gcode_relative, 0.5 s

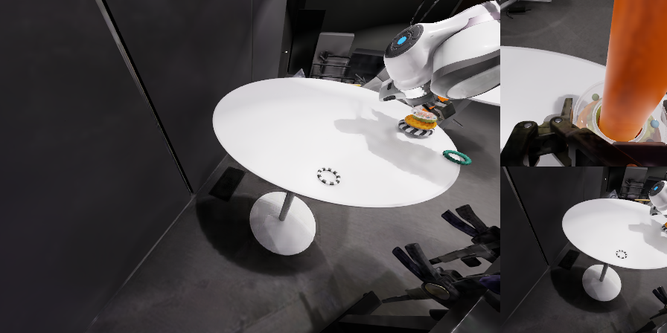R 546 -297 70, -21 -79 -57, -97 25 1, 84. Camera 353 496 329, 62 -30 -73, -43 -90 1

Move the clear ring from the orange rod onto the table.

G91 G1 X-0.4 Y-0.7 Z14.8 A0.0 B0.0 C0.0 S44.5
